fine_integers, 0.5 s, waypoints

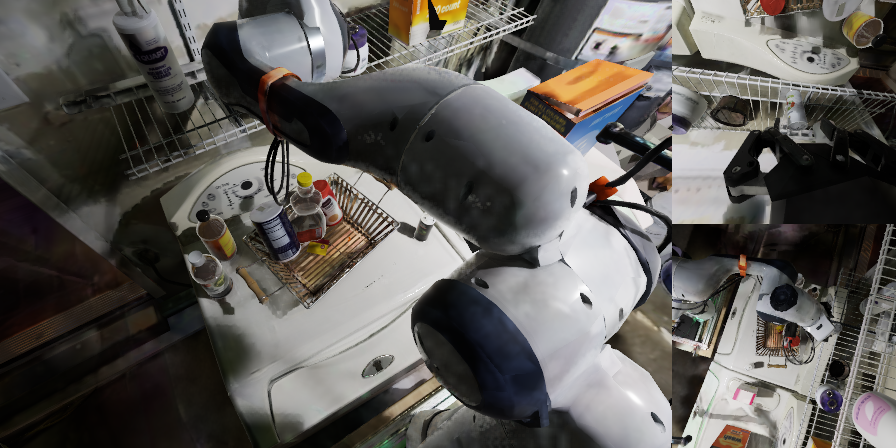R 736 34 411, 55 7 -83, -15 99 -2, 68. Camera 123 195 825, 47 -27 -84, -50 -87 0
73612,3416,41123,-2044,25417,360,6777

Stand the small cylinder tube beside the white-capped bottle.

77489,4000,36989,-1829,25314,345,6775
